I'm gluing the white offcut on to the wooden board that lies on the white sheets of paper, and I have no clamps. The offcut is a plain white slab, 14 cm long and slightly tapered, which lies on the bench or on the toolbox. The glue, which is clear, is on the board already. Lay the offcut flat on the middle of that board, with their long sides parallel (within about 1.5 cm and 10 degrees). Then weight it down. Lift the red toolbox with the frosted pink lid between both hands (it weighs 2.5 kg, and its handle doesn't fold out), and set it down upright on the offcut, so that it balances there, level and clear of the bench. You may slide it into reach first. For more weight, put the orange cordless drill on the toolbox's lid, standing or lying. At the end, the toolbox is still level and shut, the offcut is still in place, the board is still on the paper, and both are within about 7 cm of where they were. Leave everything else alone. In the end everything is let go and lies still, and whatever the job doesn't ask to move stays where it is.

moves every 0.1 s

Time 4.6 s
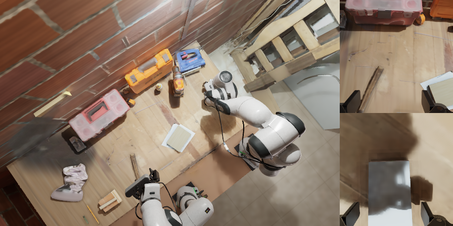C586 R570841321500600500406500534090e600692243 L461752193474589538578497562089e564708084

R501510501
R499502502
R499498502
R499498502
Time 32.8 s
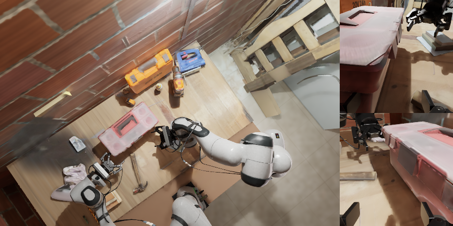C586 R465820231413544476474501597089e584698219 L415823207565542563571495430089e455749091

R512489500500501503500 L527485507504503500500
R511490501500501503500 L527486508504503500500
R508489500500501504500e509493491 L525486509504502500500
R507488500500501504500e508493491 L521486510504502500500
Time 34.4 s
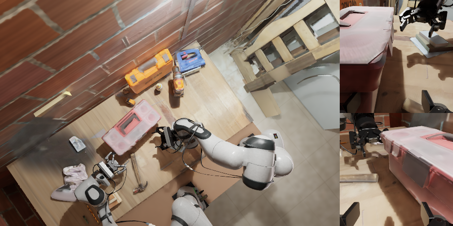C586 R465818231412542477475501597089e585697217 L422822208567543561568497427089e457748089

R504497500 L506487509503499499500
R503499499 L503490506503499498500
L501494503
L499496501
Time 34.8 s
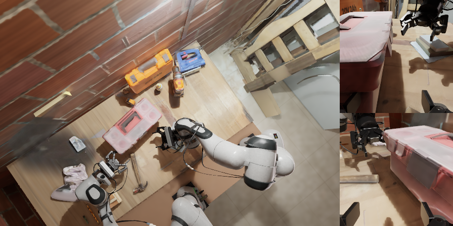C586 R467818231412541477475501597089e586696217 L424820209567541562568498427089e458748088

L499498501
L498499500
hold
hold
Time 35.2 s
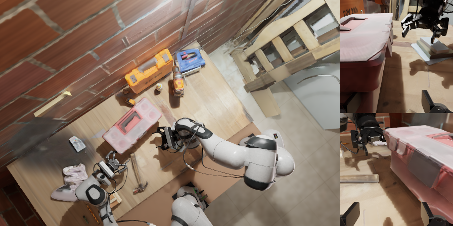C586 R467818231412541477475500597089e586696217 L424819210567540562569498428089e458748088

L498501499
L498502499
L498502499
L498502499
L498501499
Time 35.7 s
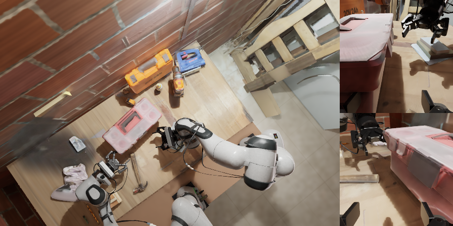C586 R467818231412541477475500597089e586696217 L424819210567540563569497428089e458748088

hold
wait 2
R505501506 L504500498
R511502511500501500500 L509500496
R520503520 L515500495
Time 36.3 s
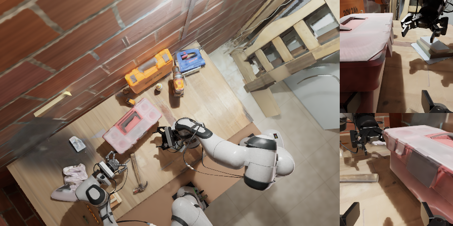C586 R467818232412541477475500597089e586696217 L424820209567540563569498428089e458747088

R529502527500502500500 L520501494
R538501534500503500500 L520504494
R544499538500503500500e519487509 L517508494
R548496539499503501500e521486510 L513511496
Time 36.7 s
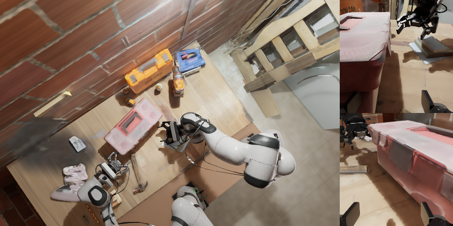C586 R476821242411542482480499598089e588695219 L427821207567540563569498428089e459746086

R551495539499502501500 L509513497
R543497534499501500500 L507514499
R533498531499501500500 L505514500
R519499529 L501513497
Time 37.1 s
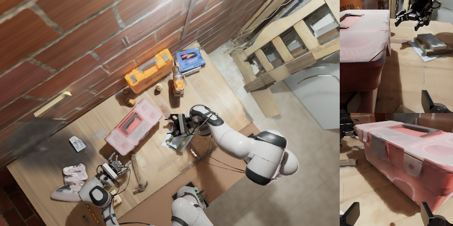C586 R486821255410541486485499599089e591693222 L427823207567540563569498428089e459747086

R509500529499500500500 L498515493
R499503528 L490515486
R491506527e482513501 L482515478
R482510526499499498500e475518498 L472515480498503500500
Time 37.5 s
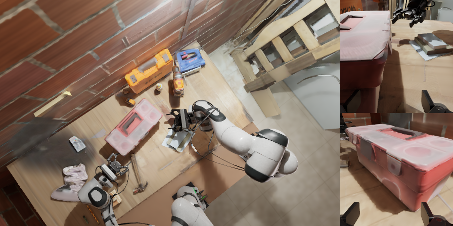C586 R487819263409539488487498599089e590693224 L424822205566540564569500428089e459747087

R477515526499499497500 L465516485497506500500
R474519523498498496500 L458516502497510500500e470531544
R474520520498498496500 L453517520497514500500e460537568
R477519519498498496500 L450519532496515500500
